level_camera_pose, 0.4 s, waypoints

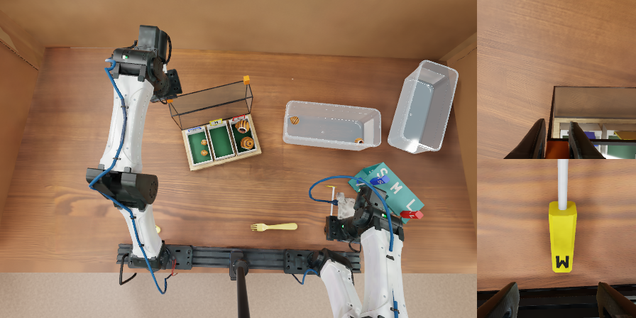R 307 796 -68, -2 99 -16, 99 0 -12, 52. L -210 674 343, -7 96 25, 97 1 25, 16. Camera 862, 0 98 20, 100 0 0
R577699233498599484599500488052 L448668336493596525597501525016

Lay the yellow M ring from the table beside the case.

R578711233498599484600500491052 L449669335493597523597501524011
